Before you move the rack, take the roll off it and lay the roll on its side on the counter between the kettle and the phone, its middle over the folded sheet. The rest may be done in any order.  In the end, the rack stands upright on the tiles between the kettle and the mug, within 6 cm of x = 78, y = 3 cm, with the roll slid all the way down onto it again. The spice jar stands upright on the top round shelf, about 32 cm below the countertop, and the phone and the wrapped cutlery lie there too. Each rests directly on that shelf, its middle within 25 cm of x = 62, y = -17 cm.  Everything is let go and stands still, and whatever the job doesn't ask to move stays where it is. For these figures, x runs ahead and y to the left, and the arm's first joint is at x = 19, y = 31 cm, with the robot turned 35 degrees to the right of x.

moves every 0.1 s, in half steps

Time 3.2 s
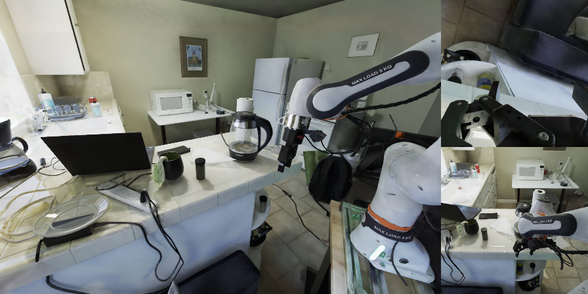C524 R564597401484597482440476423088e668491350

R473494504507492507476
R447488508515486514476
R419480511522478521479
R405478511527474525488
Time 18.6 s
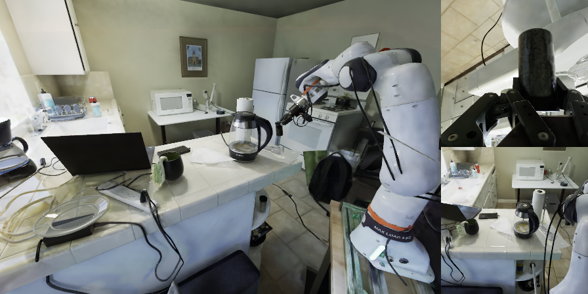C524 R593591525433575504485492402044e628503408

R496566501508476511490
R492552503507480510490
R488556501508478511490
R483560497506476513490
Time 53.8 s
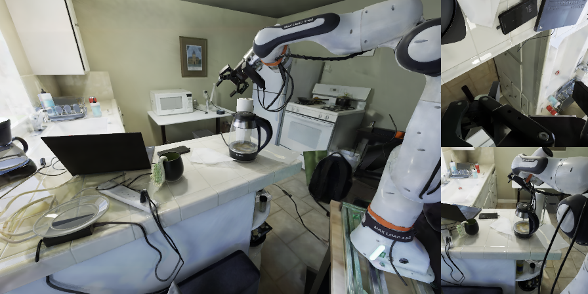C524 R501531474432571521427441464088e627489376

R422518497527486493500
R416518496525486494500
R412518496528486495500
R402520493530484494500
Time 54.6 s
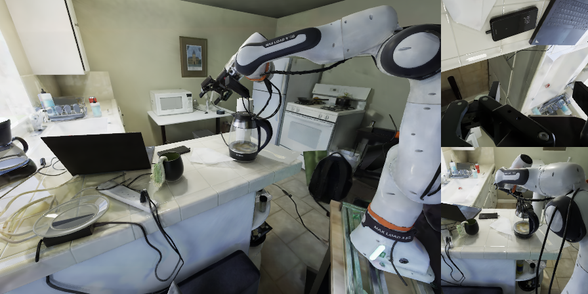C524 R482541464435572524430455445088e618492378

R410518498525484497500
R408524499526482499500
R407530500528480498500
R400536497529476496500
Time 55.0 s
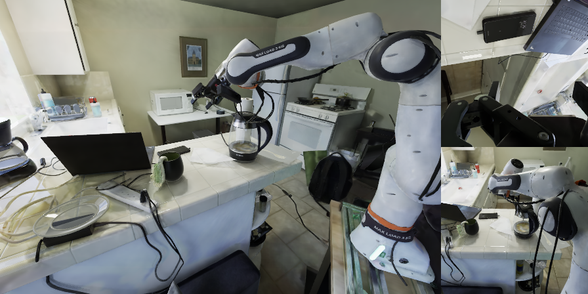C524 R472547460435572524433462436088e612495380

R411528502526480499500
R411534502524478500500
R410540505526476499500
R407548504528472498500
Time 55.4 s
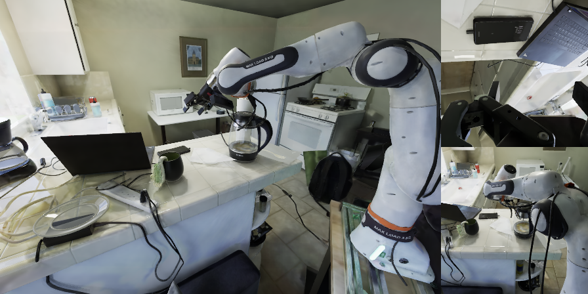C524 R463554457435573523439469427088e605499383

R417538507524476500500
R417544507523474501500
R418550509526472502500
R415558508526468502500
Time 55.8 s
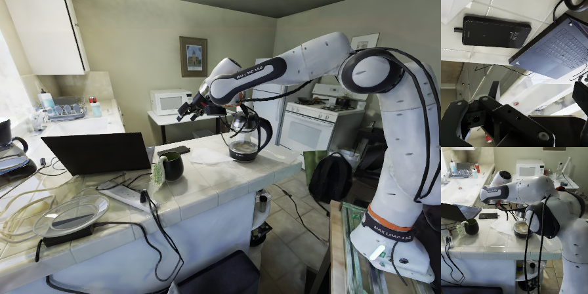C524 R456563454435573520449477417088e599504385

R427544515521474502500
R431550520520474503500
R431554524521472505500
R430564522521468505500
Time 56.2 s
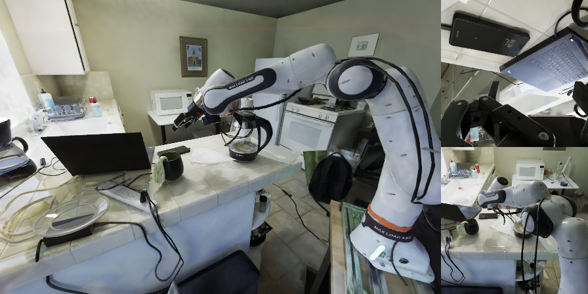C524 R449573453434574517460485410088e593510389

R439546524516474506500
R439550524516474506500
R436550523517472507500
R437552522516472508500
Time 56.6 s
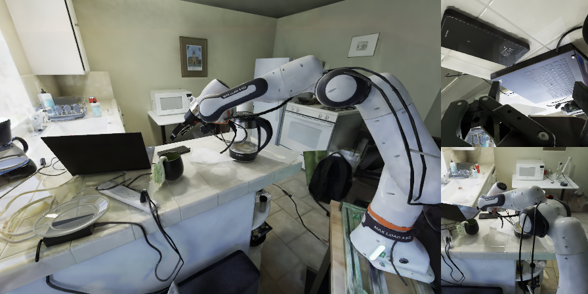C524 R444584453434574512472491404088e589516394

R440548523513474508500
R447542525513478508500
R451532525511482509500
R456522524510484507500
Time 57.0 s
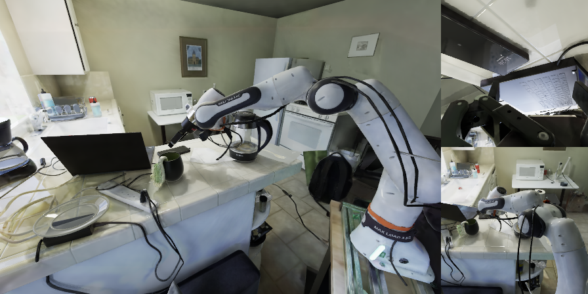C524 R440592453433574508482495402088e585523397

R460514523509486509500
R465510523507488507500
R469510522507490507500
R472510522506490505500
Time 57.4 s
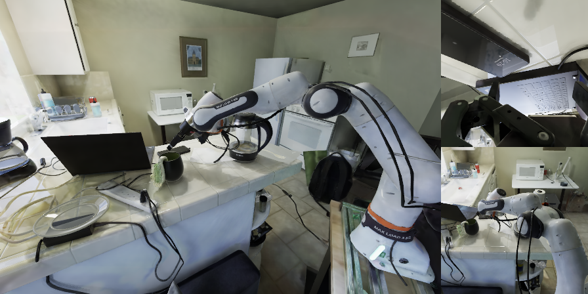C524 R438595453433574507487497401088e583527399

R472510520506490505500
R473508521506490505500
R476504522506492505500
R481500521503494505500
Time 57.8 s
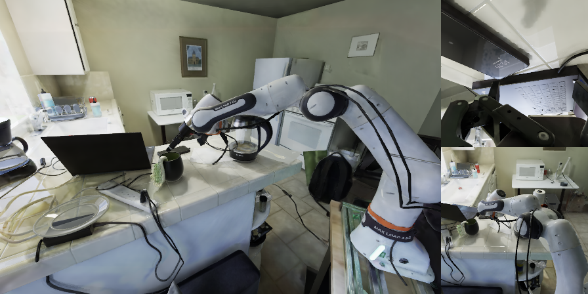C524 R436597453432573505490498400088e582529400

R483496522503496505500
R485494520503498505500
R485492520503498505500
R485494520503498505500
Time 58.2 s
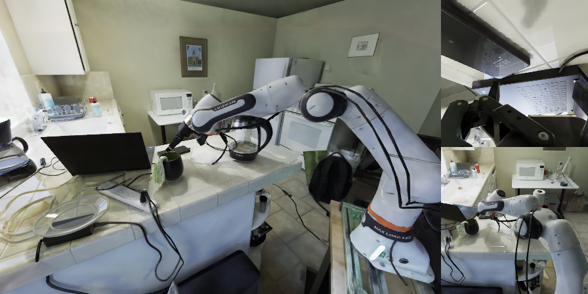C524 R436597454432573505491499400088e582530400

R487496519
R490498514
R494498509
R496498501
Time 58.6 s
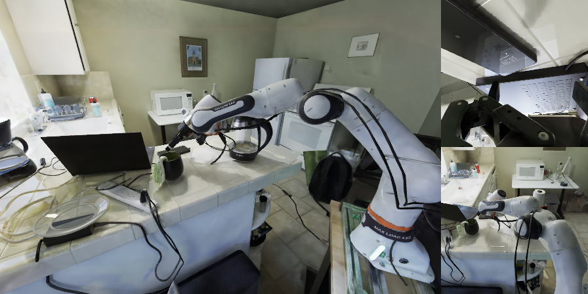C524 R434597456431572506491500400088e581533401

R498496497
R499496496
R502498496
hold
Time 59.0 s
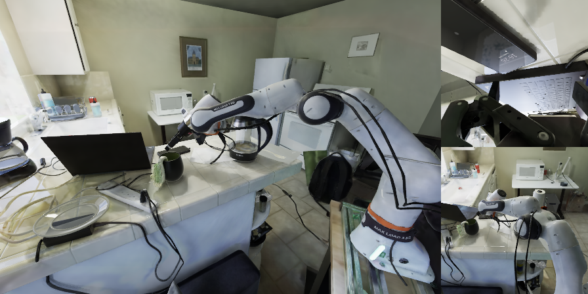C524 R434597456430572506492500400088e581533401

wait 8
R504500499
R504500499
R503500500
R504498502
R504498502
hold
hold
hold
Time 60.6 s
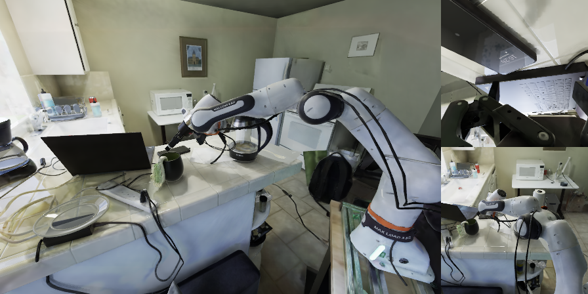C524 R434597456431572506492500400088e581533401

hold
hold
hold
R493516493500500510460
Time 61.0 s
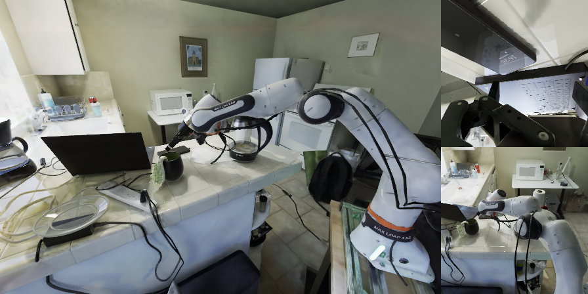C524 R434597456431572506492500400087e582532401

R488532486500500517460
R482546481501500526460
R479554481502498530460
R483558490502500528460
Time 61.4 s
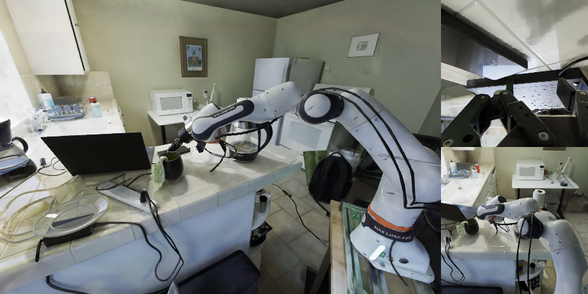C524 R433603452425566506492500400052e582534403

R486558500501500522460
R490544510502502516460
R490528514501502512462
R490512514500502510472
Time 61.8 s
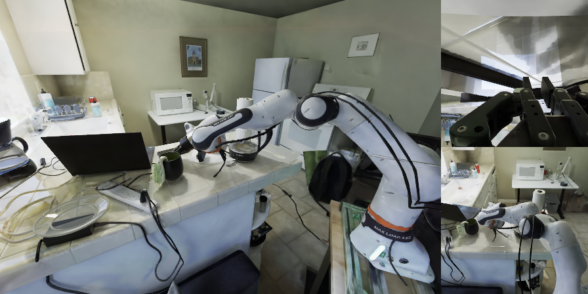C524 R433611450422562506492500400014e581538405

R490504514500502510481
R487502516500502510491
R487506519501504509500
R476510532501510509500
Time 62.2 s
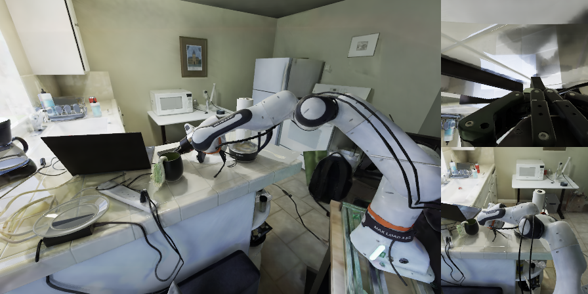C524 R432611450422562506492500400000e581539405

R467512543501518509500
R457510553501522509500
R448510554500526507500
R446510555500526510500
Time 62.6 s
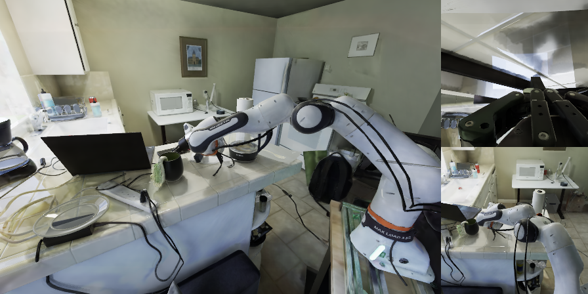C524 R430612456422562514483501401000e577543402

R449510556500524510500
R456512558500520514500
R462510564502516516500
R470512568501516519500
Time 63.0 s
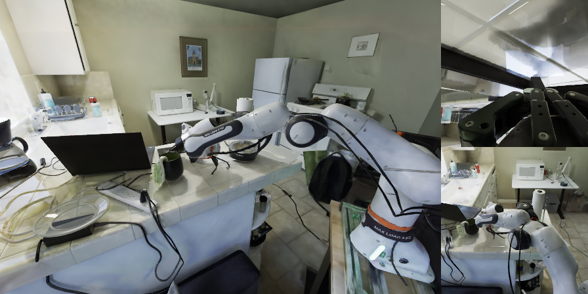C524 R425611463422558522474501403000e573552398

R476512571501518519500
R485512569503520518500
R492512565503522515500
R496512557502524513500
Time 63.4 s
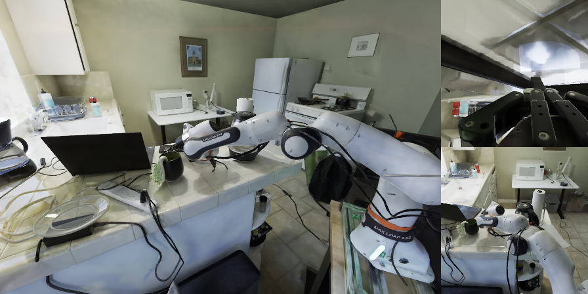C524 R425611472422554530465501406000e571561398

R500512552502522513500
R499510537501518512500
R498510526501512509500
R498508518500510507500
